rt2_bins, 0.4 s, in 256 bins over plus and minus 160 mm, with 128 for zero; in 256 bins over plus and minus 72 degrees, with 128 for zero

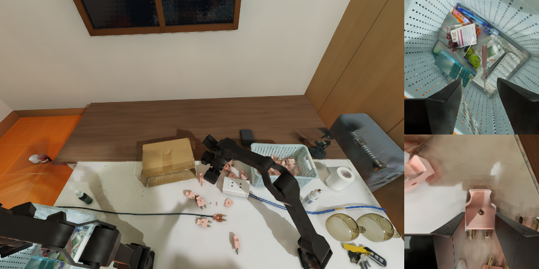R 372 17 17, 9 15 -99, 86 -51 0, 28. L 43 592 211, 2 20 -98, 45 -88 -17, 40. Camera -74 67 817, 66 1 -75, -2 -100 -3

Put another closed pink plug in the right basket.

0 126 125 145 128 128 128 198 128 128 128 128 128 128 137
